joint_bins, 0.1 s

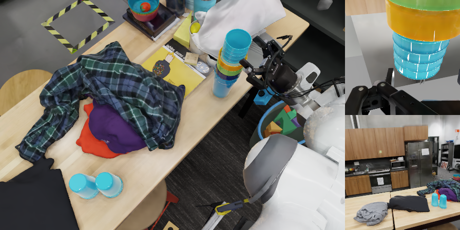R joints -86 52 -2 -89 103 64 -138, 615 292 293, -15 89 43, -99 -16 0, 88. Camera 123 149 909, 30 26 -92, 65 -76 0

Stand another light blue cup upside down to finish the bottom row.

129 127 128 127 128 129 127 254
